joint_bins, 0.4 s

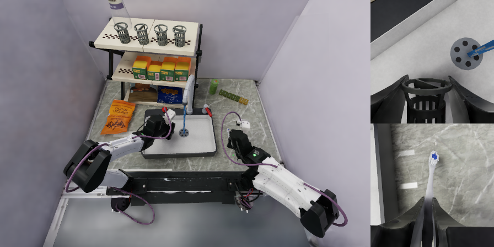R joints 33 41 20 -21 32 29, 226 -246 91, 83 -9 -54, -14 -99 -5, 12. L joints -35 81 33 13 1 0, 302 96 73, 67 -49 -56, -58 -81 2, 58. Camera -131 33 864, 51 -3 -86, -3 -100 2

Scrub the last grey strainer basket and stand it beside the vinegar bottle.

122 143 123 131 115 135 0 128 136 122 141 129 128 49
